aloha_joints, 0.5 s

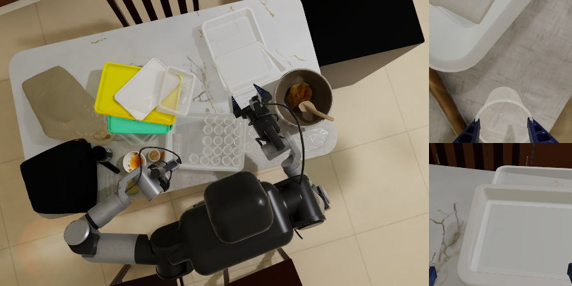R joints 11 -20 4 -134 -9 40 -80, 436 -235 162, 95 12 -29, 13 -99 2, 103. L joints -49 80 -63 -138 66 72 91, 229 224 63, 2 -9 -100, -96 -27 0, 40. Camera 185 -8 1410, 8 -3 -100, -36 -93 0
[-0.847, 1.400, -1.094, -2.402, 1.155, 1.256, 1.585, 0.38, 0.196, -0.353, 0.075, -2.347, -0.161, 0.701, -1.402, 1.00]

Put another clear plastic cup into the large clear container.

[-0.901, 1.443, -1.043, -2.443, 1.250, 1.291, 1.578, 0.37, 0.196, -0.353, 0.075, -2.347, -0.161, 0.701, -1.402, 1.00]
